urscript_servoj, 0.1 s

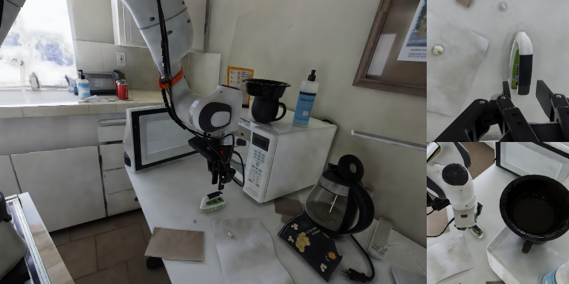R joints -21 32 8 -117 -9 148 6, 579 -126 116, -1 0 -100, 22 98 0, 36. Camera 66 -518 540, 71 60 -38, 67 -74 9
servoj([-0.3702, 0.5555, 0.1480, -2.0362, -0.1534, 2.5871, 0.0975])
rq_move(150)

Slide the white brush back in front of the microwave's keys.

servoj([-0.3615, 0.5729, 0.1532, -2.0391, -0.1752, 2.6077, 0.1124])
